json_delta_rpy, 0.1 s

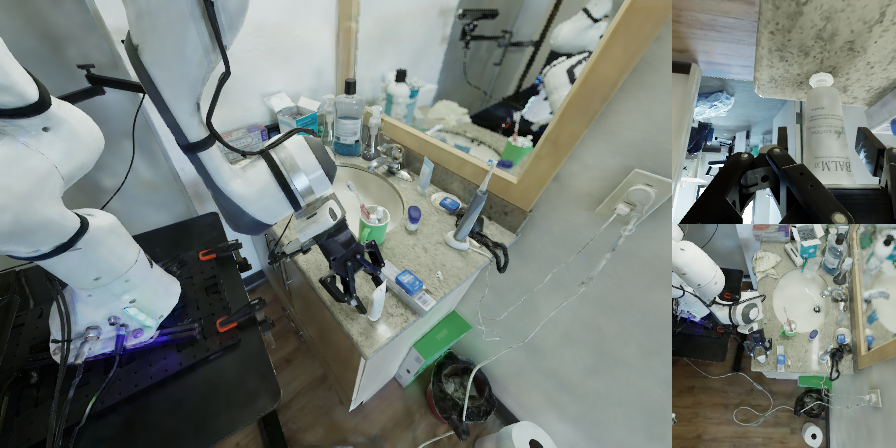R 406 -260 65, 19 -72 -66, 97 26 -1, 60. Camera 209 -441 518, 37 61 -70, 86 -50 1

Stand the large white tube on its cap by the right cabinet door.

{"arm": {"position": {"x": -1.3, "y": 5.1, "z": 5.0}}}
